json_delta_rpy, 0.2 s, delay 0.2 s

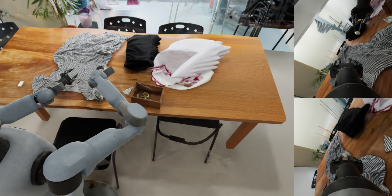R 758 -36 129, 79 26 -56, -36 -55 -76, 25. L 718 161 123, 97 -15 -21, -26 -51 -82, 39. Camera -118 -487 1035, 60 10 -80, 17 -99 0

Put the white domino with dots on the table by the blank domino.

{"right": {"position": {"x": 4.5, "y": 14.2, "z": -0.3}, "rotation": {"roll": 1.7, "pitch": -1.3, "yaw": -0.4}, "grip": 0.13}, "left": {"position": {"x": 3.4, "y": -8.6, "z": 0.8}, "rotation": {"roll": 1.1, "pitch": -0.4, "yaw": -0.9}, "grip": 0.39}}
